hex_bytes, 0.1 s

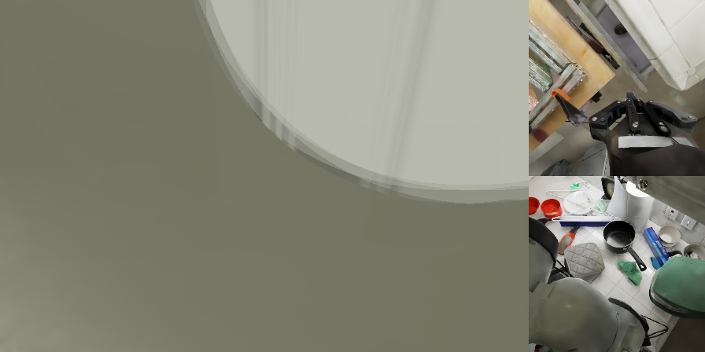R -493 941 1969, 4 100 -8, -44 9 90, 0. Camera 964, 0 54 84, 100 0 0

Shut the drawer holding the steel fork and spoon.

7F37F58537E88197E5FF7
